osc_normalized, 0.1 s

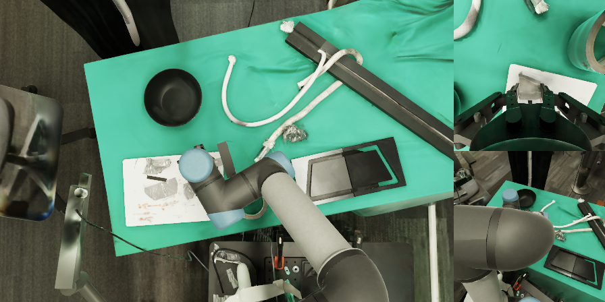R 325 356 8, 2 -6 -100, -94 -34 0, 42. Camera 260 294 1218, 10 1 -99, 4 -100 -1

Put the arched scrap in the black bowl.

[-0.002, 0.001, 0.047, 0.000, 0.000, 0.000, 0.96]
